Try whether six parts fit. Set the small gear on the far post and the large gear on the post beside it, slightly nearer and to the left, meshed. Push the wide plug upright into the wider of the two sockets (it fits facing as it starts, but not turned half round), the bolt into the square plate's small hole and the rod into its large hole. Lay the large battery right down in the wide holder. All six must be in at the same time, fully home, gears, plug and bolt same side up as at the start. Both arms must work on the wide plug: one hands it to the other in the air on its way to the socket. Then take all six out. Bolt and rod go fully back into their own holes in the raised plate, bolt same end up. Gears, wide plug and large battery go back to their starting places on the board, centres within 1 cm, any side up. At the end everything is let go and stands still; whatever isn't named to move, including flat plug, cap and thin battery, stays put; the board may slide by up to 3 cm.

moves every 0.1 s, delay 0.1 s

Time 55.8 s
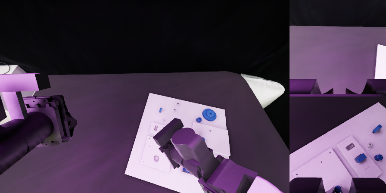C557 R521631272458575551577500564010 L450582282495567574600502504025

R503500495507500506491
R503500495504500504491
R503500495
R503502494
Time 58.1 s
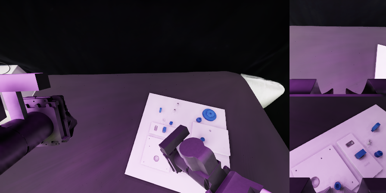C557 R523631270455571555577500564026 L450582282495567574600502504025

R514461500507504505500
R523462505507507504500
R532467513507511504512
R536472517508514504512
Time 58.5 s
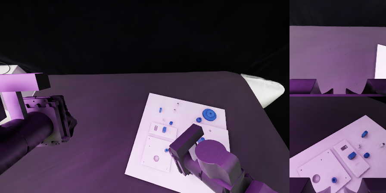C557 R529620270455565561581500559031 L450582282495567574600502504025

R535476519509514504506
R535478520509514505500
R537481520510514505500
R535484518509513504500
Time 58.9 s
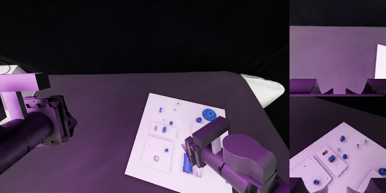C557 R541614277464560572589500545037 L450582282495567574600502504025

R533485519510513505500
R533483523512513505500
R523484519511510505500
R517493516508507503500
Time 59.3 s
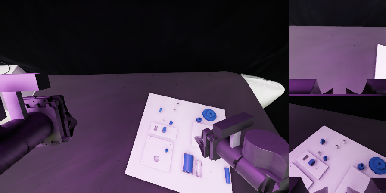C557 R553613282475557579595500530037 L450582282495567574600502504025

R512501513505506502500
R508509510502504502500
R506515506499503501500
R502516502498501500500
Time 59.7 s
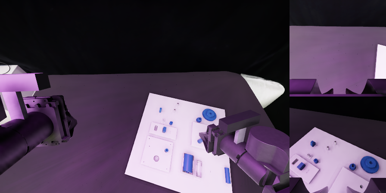C557 R556617284479558579596500526037 L450582282495567574600502504025

R500514501498501500500
R500514501498501500500
R500514500497501500500
R500514499497500500500
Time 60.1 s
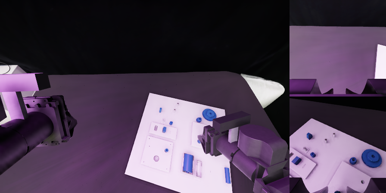C557 R556622283480564574596500526037 L450582282495567574600502504025

R500512499498500501500
R500509499499500501500
R500508499499501501500
R500507499499501501500
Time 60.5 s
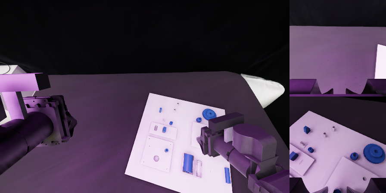C557 R557626282481568571597500526037 L450581282495567574600502504025

R500508498499500501500
R500507499
R500506498500500501500
R500506499500501501500
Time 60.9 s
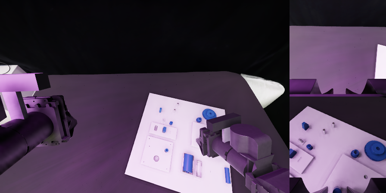C557 R557629281482570569597500526037 L450581282495567574600502504025

R499503500
hold
hold
hold
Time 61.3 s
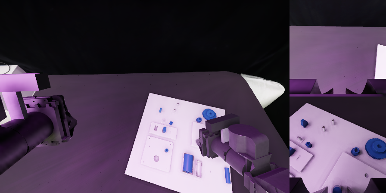C557 R557629281482571568597500526037 L450581282495567574600502504025

R499499501502500501463
R499499502502500501463
R499496504503500501477
R499496504503500501488
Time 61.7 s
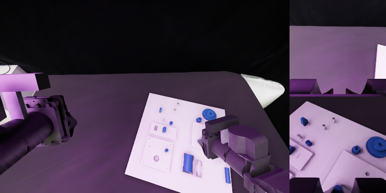C557 R557630280481571568596500526013 L450581282495567574600502504025

R499496504503500501488
R499496504502500501488
R499488505505500501490
R499481506507500502490
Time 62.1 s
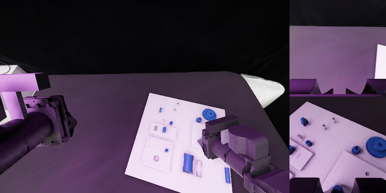C557 R557630280481571568597500526013 L450581282495567574600502504025

R499473506509500502490
R499468505510500502490
R490466502508497501490
R482467499506494501490
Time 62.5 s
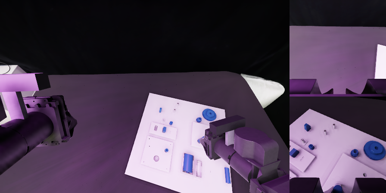C557 R557623281480564574596500526013 L450581282495567574600502504025

R470479491499490498490
R463488485494487496490
R462496481490487494490
R464501480489487494490
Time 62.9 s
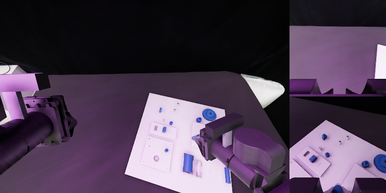C557 R544616279469562572592500540013 L450581282495567574600502504025

R466504479489488493490
R465504478489487493490
R478503483492492494490
R477502485493492494490
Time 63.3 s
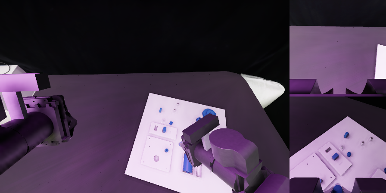C557 R531617273461568562584500554013 L450581282495567574600502504025

R474503484493490494490
R465503482492487493490
R465506482492487494490
R471508484493489494490
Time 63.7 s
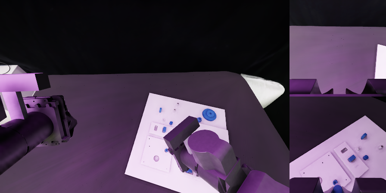C557 R521618270456572554577500563013 L450581282495567574600502504025

R478511486494491494490
R483510488494492495490
R487507490495493496490
R490505493496495496490
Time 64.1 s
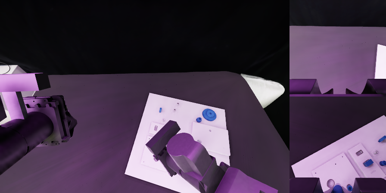C557 R515621267455576547572500569013 L450581282495567574600502504025

R491505493497495497490
R492507493497495497490
R493507494498496497490
R493507495498496498490
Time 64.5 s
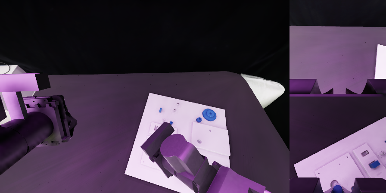C557 R513623265455577545571500571013 L450581282495567574600502504025

R494505496498496498490
R495505498499497499490
R496505498499497499490
R497504497499497499490
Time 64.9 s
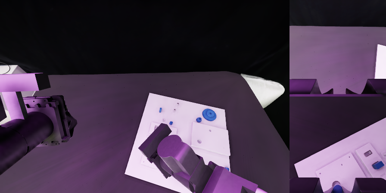C557 R511624266455577545570500571013 L450581282495567574600502504025

R498505496498497498490
R500505495498497497490
R500505495498497497490
R500505495498497497490
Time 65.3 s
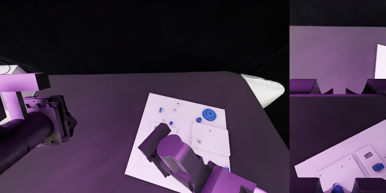C557 R511625266454577545570500572013 L450581282495567574600502504025

R500505495498497497490
R500504495498497498490
R501502496498498498490
R501500497
R501500498
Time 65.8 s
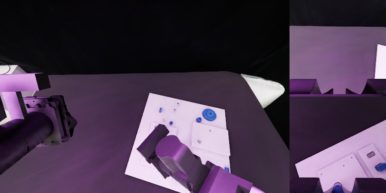C557 R511626265454578543568500573013 L450581282495567574600502504025

hold
R499498501
R499497502
R499498502
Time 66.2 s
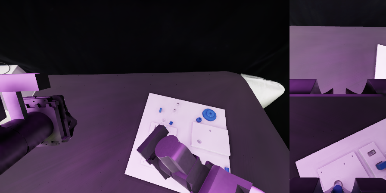C557 R511626264455579542568500573013 L450581282495567574600502504025

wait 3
R501501501
R501503501
R501504501500501499490
R501505500
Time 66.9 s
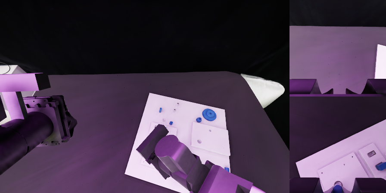C557 R511626264455579542568500573013 L450581282495567574600502504025

R502505501499501499490
R502505501
R501505501
R501505501500501499490
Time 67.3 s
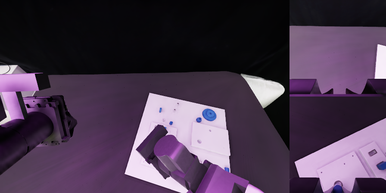C557 R511627264456580541568500573013 L450581282495567574600502504025

R500505501
R500504502
R499503502
R499502503
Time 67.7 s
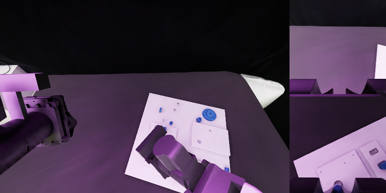C557 R511628264457581540568500573013 L450581282495567574600502504025

R499502502503501502490
R500502502505500504490
R501502501506500506490
R503502499507500507490
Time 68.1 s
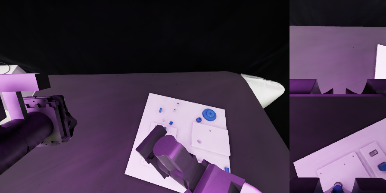C557 R511628264454579542568500574013 L450581282495567574600502504025

R502502500508501508490
R502499499508501508490
R502497499506501506490
R502497499504501505490
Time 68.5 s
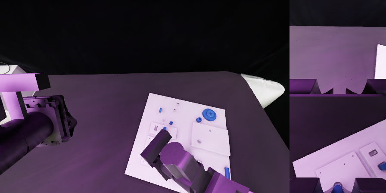C557 R511630264450573546568500574013 L450581282495567574600502504025

R502499499503501503490
R502500499502501503490
R502501499
R502501499
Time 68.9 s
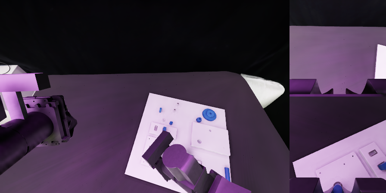C557 R512630264449572547568500574013 L450581282495567574600502504025

R501501500
R500500501
R499500501
R499499502
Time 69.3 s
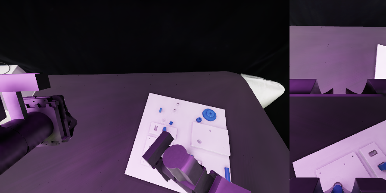C557 R511630264449572547568500574013 L450581282495567574600502504025

R499499502
R499499502
R499499502
R499499502
R499499502
R499499502
hold
R499499501
R499499501
R499498501
R499498501
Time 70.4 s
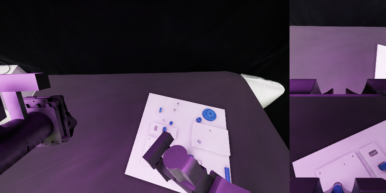C557 R511630264449571548568500574013 L450581282495567574600502504025

R499498501
R499498501
R498498501501500501517
R498497501501500500517
R499497501501500500516
R502499499
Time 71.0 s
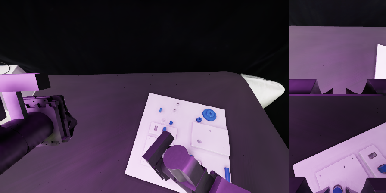C557 R510629266447569550568500573029 L450581282495567574600502504025

R505493496499500499500
R505485496500500500500
R509477493
R512475489
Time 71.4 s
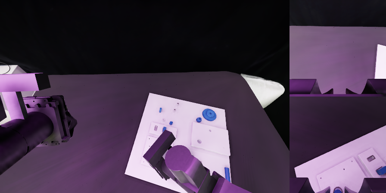C557 R510625266445566551568500573028 L450581282495567574600502504025

R517477488496501496500
R519478489495501494500
R529489499491505492500
R540499508487509489500
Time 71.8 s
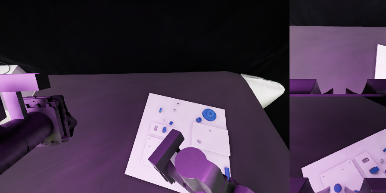C557 R512616265445565552569500572028 L450581282495567574600502504025

R537507507487509489500
R537510507486509490500
R536511508485509490500
R537510511485509491500
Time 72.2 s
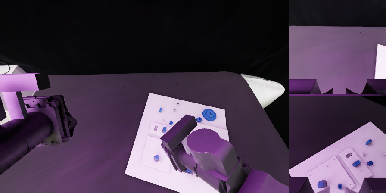C557 R523615271455572553578502563028 L450581282495567574600502504025

R541508517486511491500
R540509516486511492500
R538510514485510492500
R538511513485510492500
